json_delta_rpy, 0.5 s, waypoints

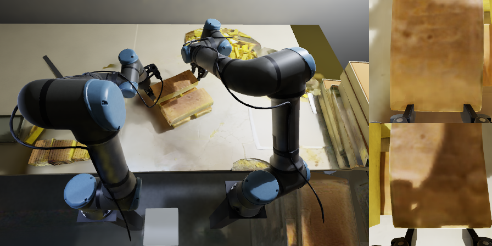R 665 -127 80, -12 23 -97, 88 48 0, 58. L 530 116 78, 12 -22 -97, -88 -48 1, 58. Camera -187 -28 988, 51 -3 -86, -2 -100 2

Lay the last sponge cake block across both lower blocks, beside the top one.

{"right": {"position": {"x": 1.1, "y": -4.4, "z": -8.1}, "rotation": {"roll": -0.3, "pitch": 0.4, "yaw": 0.1}, "grip": 0.67}, "left": {"position": {"x": 2.8, "y": -3.0, "z": -5.4}, "rotation": {"roll": 0.1, "pitch": -0.1, "yaw": 0.1}}}
